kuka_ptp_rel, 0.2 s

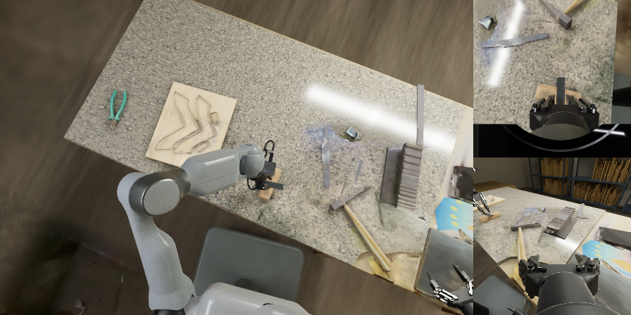R joints 55 -42 -67 95 37 -25 -78, 297 -567 135, 71 40 -58, 50 -87 1, 89. L joints 113 71 -64 -98 -84 21 33, 454 35 46, 2 -34 -94, -100 -3 -1, 31. Camera 195 94 1372, 24 6 -97, 25 -97 0

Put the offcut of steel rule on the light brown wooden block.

L: PTP_REL {A1 -1.08, A2 -0.06, A3 -0.08, A4 0.05, A5 -0.29, A6 0.26, A7 1.31}
L: GRIP(33.9)
